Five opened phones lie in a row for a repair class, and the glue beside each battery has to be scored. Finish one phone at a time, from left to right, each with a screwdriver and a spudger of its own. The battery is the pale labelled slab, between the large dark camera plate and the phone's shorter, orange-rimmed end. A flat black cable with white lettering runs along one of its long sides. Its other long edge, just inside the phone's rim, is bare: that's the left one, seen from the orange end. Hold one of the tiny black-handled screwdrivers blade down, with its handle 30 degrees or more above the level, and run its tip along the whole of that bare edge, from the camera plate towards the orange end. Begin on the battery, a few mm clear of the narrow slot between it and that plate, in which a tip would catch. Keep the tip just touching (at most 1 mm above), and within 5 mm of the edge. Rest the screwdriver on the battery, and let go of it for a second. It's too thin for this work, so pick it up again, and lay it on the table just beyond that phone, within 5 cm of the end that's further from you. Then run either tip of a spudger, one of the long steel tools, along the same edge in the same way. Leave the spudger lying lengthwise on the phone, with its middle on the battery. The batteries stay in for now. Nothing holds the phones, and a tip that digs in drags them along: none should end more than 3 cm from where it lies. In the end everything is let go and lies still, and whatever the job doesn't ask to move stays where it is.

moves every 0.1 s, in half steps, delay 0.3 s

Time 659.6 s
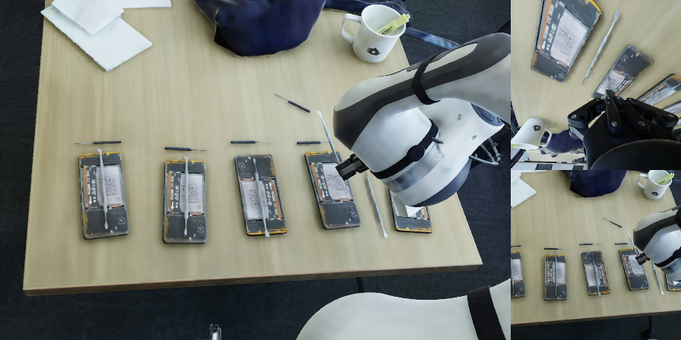C555 R580704394479594528420500439004e598553316

R499498496
R499498496
R499498496
R499498496
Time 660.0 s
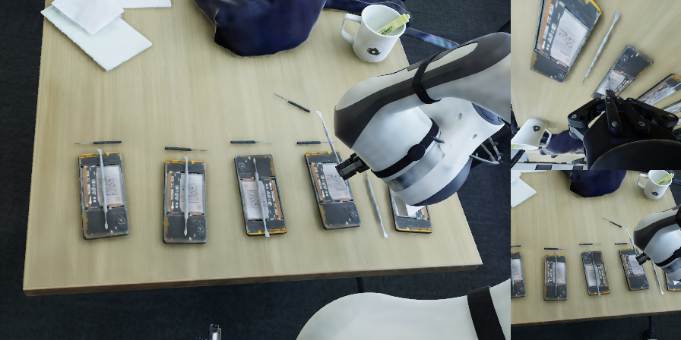C555 R580704394478594528421500439004e598553316

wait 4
R499498498
R500498500
R499498503
R501498504
